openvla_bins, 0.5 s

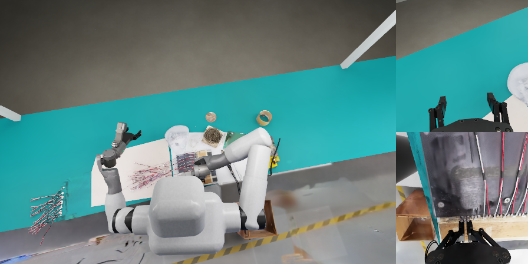R 22 276 1205, 1 34 94, -19 -93 33, 5. L -385 -8 1161, 19 -55 81, 97 23 -8, 72. Camera 1254, -1 -34 -94

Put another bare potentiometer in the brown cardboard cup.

148 92 79 131 132 146 0 128 128 128 128 128 128 255
